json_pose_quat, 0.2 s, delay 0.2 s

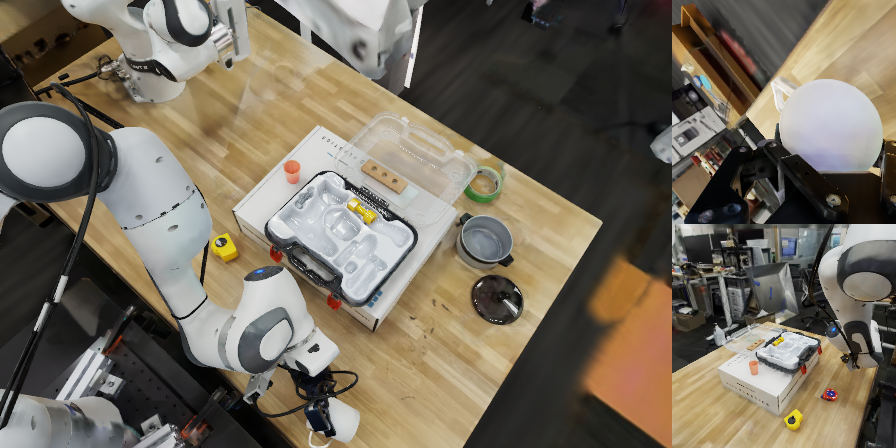R 303 -322 65, -28 -65 -71, 64 42 -64, 69. Camera 269 -351 1001, 36 28 -89, 62 -78 1
{"arm": {"position": [0.303, -0.322, 0.065], "rotation": [0.009, 0.378, 0.843, -0.383], "gripper": 0.069}}

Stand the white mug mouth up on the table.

{"arm": {"position": [0.312, -0.323, 0.056], "rotation": [0.129, 0.501, 0.758, -0.397], "gripper": 0.029}}
